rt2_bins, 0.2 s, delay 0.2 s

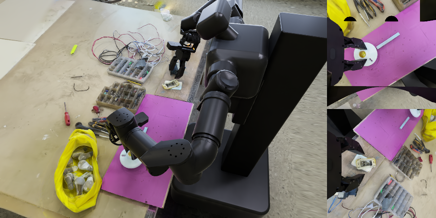R 270 -216 105, 28 21 -94, 61 -80 0, 80. L 318 363 82, 0 -2 -100, -83 56 -1, 39. Camera 30 816 995, 19 -63 -75, -96 -29 0

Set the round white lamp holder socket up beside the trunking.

0 128 129 128 128 128 128 65 128 128 128 128 128 128 255
